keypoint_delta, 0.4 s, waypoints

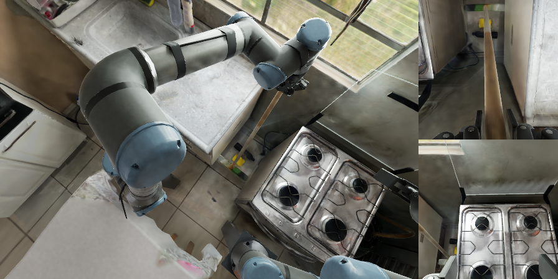R 437 481 25, 30 87 39, 80 -1 -61, 87. L 293 702 418, 13 98 13, -79 2 62, 30. Camera 1821, 0 96 27, 100 0 0

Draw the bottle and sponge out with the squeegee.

L527493576549488513503489548
